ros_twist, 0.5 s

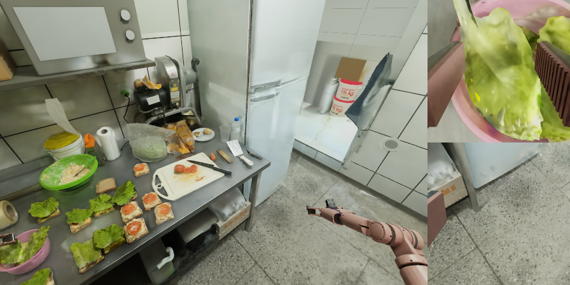R 570 -463 85, 73 -1 -68, 1 -100 2, 81. L 383 766 132, 42 26 -87, 53 -85 1, 48. Base. Camera 54 -1 818, 81 1 -58, 0 -100 -1

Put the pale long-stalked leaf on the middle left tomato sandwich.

right_twist: {linear: {x: 0.000, y: 0.000, z: 0.000}, angular: {x: 0.00, y: 0.00, z: 0.00}}
right_gripper: {position: 0.081}
left_twist: {linear: {x: 0.006, y: -0.007, z: 0.030}, angular: {x: 0.01, y: 0.00, z: 0.01}}
left_gripper: {position: 0.045}
cmd_vel: {linear: {x: 0.000, y: 0.000}, angular: {z: 0.000}}
